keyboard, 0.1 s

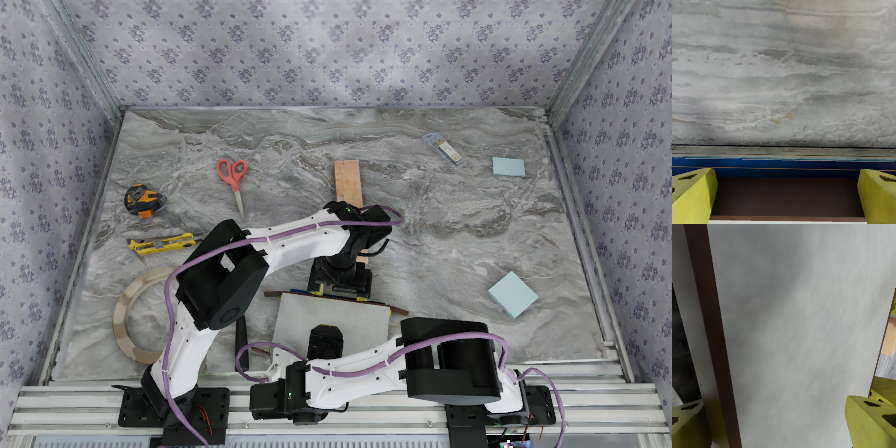R -18 938 246, 10 74 66, 10 -67 74, 65. L 8 941 366, -2 99 -13, 99 0 -14, 70. Camera 971, 0 87 49, 100 0 0

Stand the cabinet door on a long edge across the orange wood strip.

R> r6 s1 i1
